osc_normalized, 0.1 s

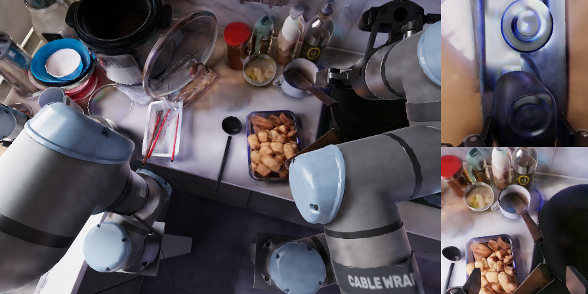R 372 -283 424, 46 0 -89, 0 -100 0, 88. L 268 448 137, -1 -37 -93, 100 -1 -1, 65. Camera 44 -78 904, 33 8 -94, 10 -99 -5

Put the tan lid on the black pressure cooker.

[0.000, 0.000, 0.000, 0.000, 0.000, 0.000, -1.00, 0.000, 0.043, 0.035, -0.080, 0.004, 0.000, 0.41]
